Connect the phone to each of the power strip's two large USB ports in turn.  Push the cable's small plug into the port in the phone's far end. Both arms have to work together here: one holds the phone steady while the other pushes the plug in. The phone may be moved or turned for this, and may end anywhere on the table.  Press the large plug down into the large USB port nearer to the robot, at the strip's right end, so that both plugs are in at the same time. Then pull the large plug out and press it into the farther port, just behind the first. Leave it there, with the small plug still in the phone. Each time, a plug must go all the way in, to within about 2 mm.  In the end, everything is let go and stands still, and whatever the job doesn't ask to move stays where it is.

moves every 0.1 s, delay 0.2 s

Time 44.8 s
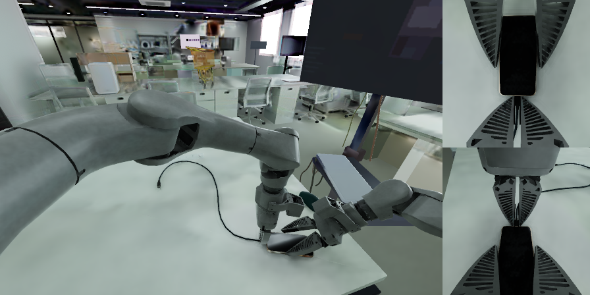C530 R557647343430571508511499599072e625574252 L538650345500600500490500401010e478519315 E500530

L503501500e508497497
L502501500e506497497
L503500500
L502501500
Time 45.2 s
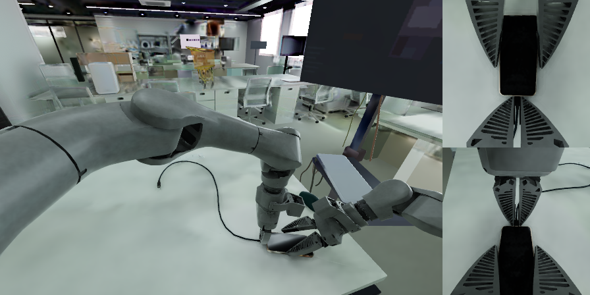C530 R557647343430571508511499599072e625574252 L538650345500600500490500400010e479518315 E500530

L502501500
L502501500
L502501500
L502501500
L502501500
L502501500
L502500500
L502500500
L502501500
L502501500
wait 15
R500500500 L501501500500501500527
L501500500500501500527
L500500499500500500516
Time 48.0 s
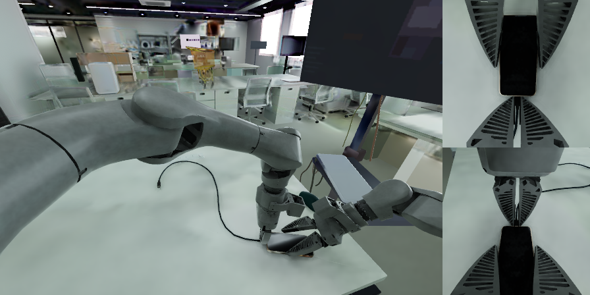C530 R557647343430571508511499599072e625574252 L538650345500600500490500401014e480518314 E500530

L500500498
R499499501500500500514 L499493497
L500486497
R500499501500500500526 L498473498
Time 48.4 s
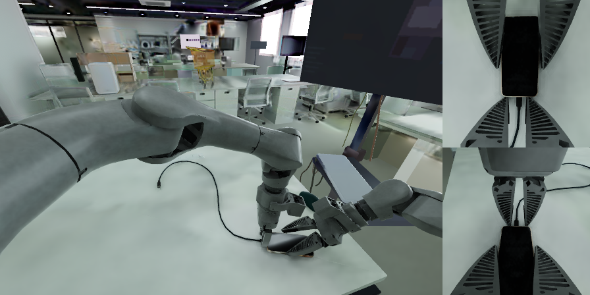C530 R557647343430571508511499599072e625574252 L539650346500600501489501401034e480517314 E500530

R499499501500500500517 L493465500
R499499501500500500515 L474467504500498495500
R499499501500500500509 L457474507500497489500
R500498501500500500505 L440483511499496486500e398482510
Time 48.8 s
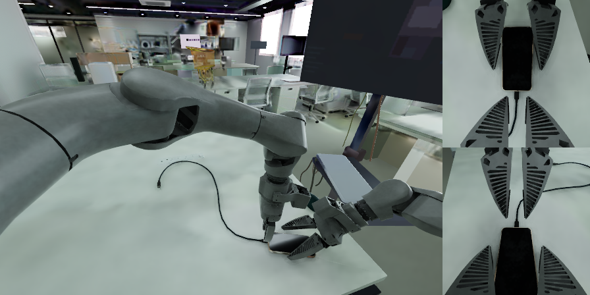C530 R557647343430571508511500599098e625574252 L539639344503600500489500401034e473510315 E500530

L438489510498496484500e394489497
R502489500 L439488511499495483500
R505480500 L439489510499495483500
R507477499 L441489508499494482500
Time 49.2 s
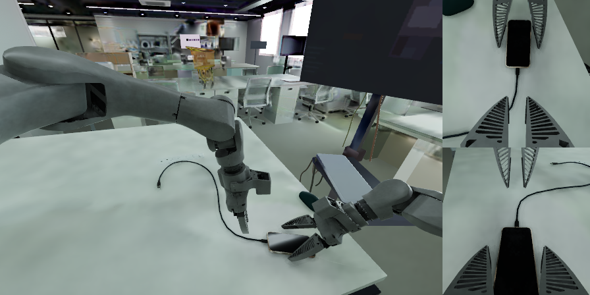C530 R557645344430571508511499599104e626572252 L516631348526596499493501400034e432505314 E500530

R508477497 L444489509499493482500
R508476497 L460492511500490483500
R508476496 L475494514501487485500e454525462
R509475497499501500500 L495500513502484488500e471523475
